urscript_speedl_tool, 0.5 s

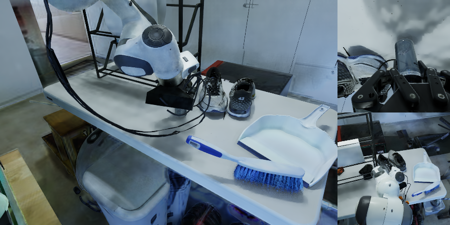R 31 404 715, 19 82 54, -95 0 33, 47. Camera 476, -1 54 84, 100 3 0

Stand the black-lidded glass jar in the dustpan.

speedl(in_tool([0.030, -0.191, -0.078, 0.15, -0.01, 0.22]), a=5)
rq_move(237)
